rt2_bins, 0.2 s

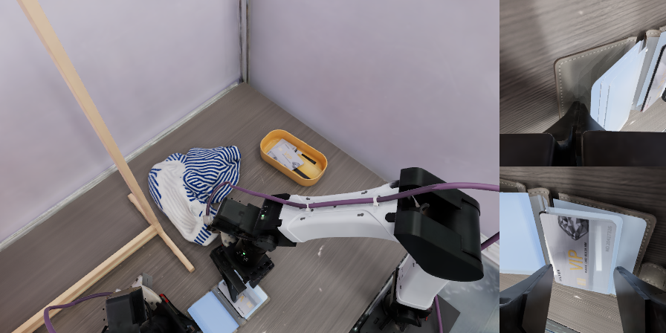R 267 -95 28, 9 41 -91, -6 -91 -42, 52. L 283 24 15, 9 -54 -84, -6 -84 54, 0. Camera 148 6 759, 38 -39 -84, -71 -70 0

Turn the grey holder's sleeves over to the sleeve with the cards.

0 128 132 133 134 128 128 91 128 128 128 128 128 128 254
